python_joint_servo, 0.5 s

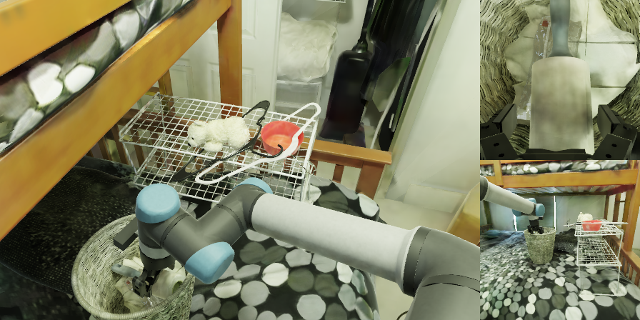R joints -158 -58 76 -118 -89 -8, 637 402 241, 15 8 -99, 50 -87 0, 73. Camera 144 470 989, 66 -38 -65, -50 -87 0
arm.servo_j([-2.766, -1.011, 1.319, -2.051, -1.545, -0.144])
arm.gripper.move(0.073)

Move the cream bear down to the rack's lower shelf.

arm.servo_j([-2.768, -1.041, 1.238, -1.938, -1.545, -0.144])
